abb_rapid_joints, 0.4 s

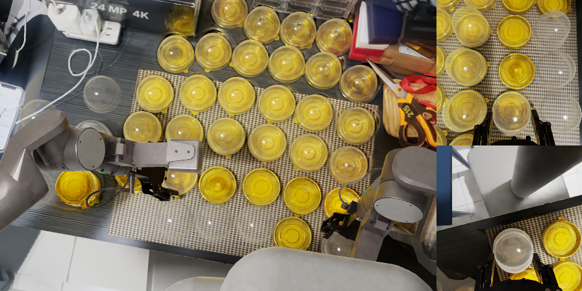R joints 51 56 -94 -121 -23 -4 73, 164 -148 32, -25 9 -97, 35 94 0, 59. L joints -10 65 47 -115 -7 25 -49, 262 160 31, 0 -50 -87, -100 0 0, 60. Camera 93 69 1116, 20 1 -98, 6 -100 0
T_ROB_R: MoveAbsJ [50.9,56.1,-93.6,-121.4,-23.4,-4.2,72.8], vmax, fine, tool0;
T_ROB_R: g_MoveTo 59.3;
T_ROB_L: MoveAbsJ [-10.3,65.2,47.3,-115.4,-6.6,24.5,-48.8], vmax, fine, tool0;
T_ROB_L: g_MoveTo 60.3;

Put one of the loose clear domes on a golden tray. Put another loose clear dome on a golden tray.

T_ROB_R: MoveAbsJ [53.8,55.8,-97.2,-121.2,-22.8,-3.7,71.0], vmax, fine, tool0;
T_ROB_R: g_MoveTo 57.3;
T_ROB_L: MoveAbsJ [-10.3,65.0,47.3,-115.1,-6.4,24.3,-48.8], vmax, fine, tool0;
T_ROB_L: g_MoveTo 57.7;
